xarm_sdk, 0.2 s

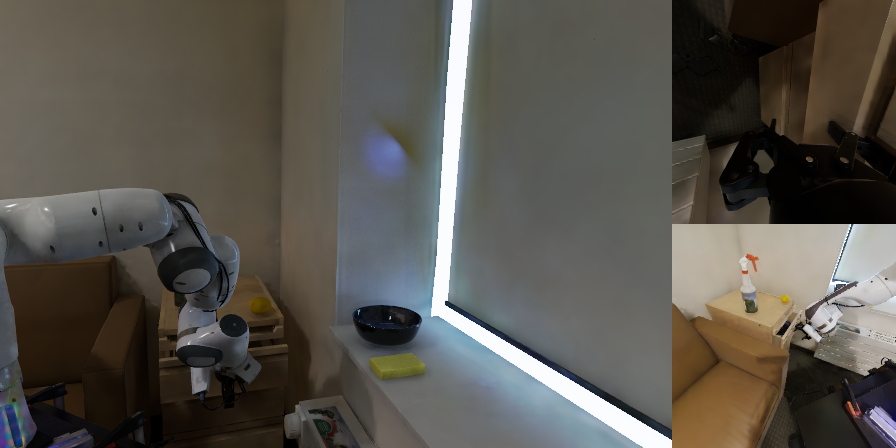R 643 51 -167, 39 41 -82, 57 59 57, 89. Camera -345 -807 554, 88 45 -16, 46 -89 3
arm.set_servo_cartesian([642.8, 50.5, -166.6, 145.6, -0.5, 136.3])
arm.set_gripper_position(846)

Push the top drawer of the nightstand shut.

arm.set_servo_cartesian([675.6, 74.7, -162.7, 145.1, -0.1, 135.6])
arm.set_gripper_position(850)
